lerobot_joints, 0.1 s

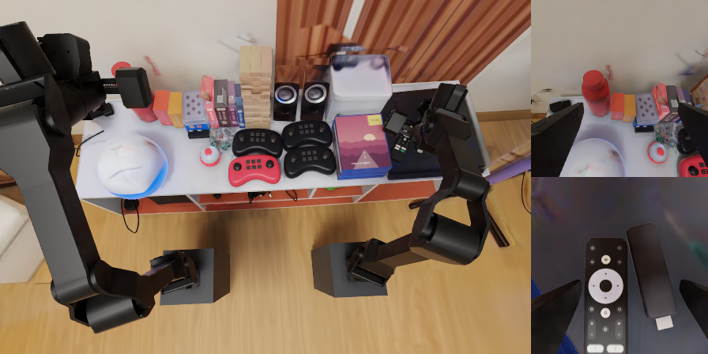R joints -26 96 62 -30 7 5, 344 -417 83, 35 -30 -89, -55 -84 6, 86. L joints 16 79 100 -61 13 11, 355 288 370, 78 -2 -63, -2 -100 0, 85. Camera 12 13 810, 31 -1 -95, -4 -100 -1
{"right_j1.pos": -25.8, "right_j2.pos": 96.0, "right_j3.pos": 62.5, "right_j4.pos": -29.8, "right_j5.pos": 6.8, "right_j6.pos": 5.0, "right_grip.pos": 100, "left_j1.pos": 15.7, "left_j2.pos": 79.2, "left_j3.pos": 100.3, "left_j4.pos": -61.3, "left_j5.pos": 13.1, "left_j6.pos": 10.6, "left_grip.pos": 99}

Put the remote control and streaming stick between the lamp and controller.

{"right_j1.pos": -25.9, "right_j2.pos": 96.1, "right_j3.pos": 62.0, "right_j4.pos": -29.3, "right_j5.pos": 6.6, "right_j6.pos": 4.7, "right_grip.pos": 100, "left_j1.pos": 15.7, "left_j2.pos": 79.2, "left_j3.pos": 100.3, "left_j4.pos": -61.3, "left_j5.pos": 13.1, "left_j6.pos": 10.6, "left_grip.pos": 99}
